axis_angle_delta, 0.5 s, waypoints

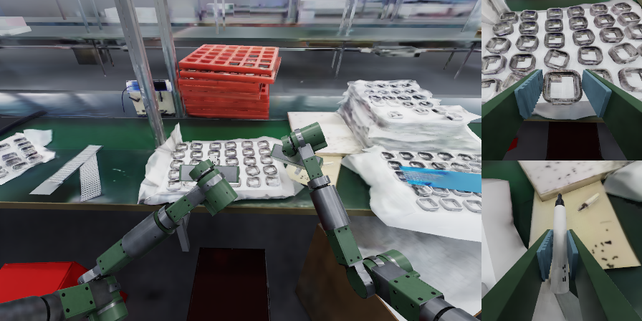R 787 -222 58, 61 -36 -71, -51 -86 0, 16. L 692 82 89, 72 2 -69, 0 -100 -4, 49. Base. Head 0 38. Camera 138 -1 581, 79 0 -61, 0 -100 0

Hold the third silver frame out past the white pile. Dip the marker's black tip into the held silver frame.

right position: -7.3 4.4 4.4; rotation: 0.14 0.12 0.98 24.9; gripper: 0.0
left position: -6.0 -1.3 0.7; rotation: 0.70 -0.24 -0.67 29.4; gripper: 0.8
base: 0.0 0.0 0.1
head: 0.0 -0.1
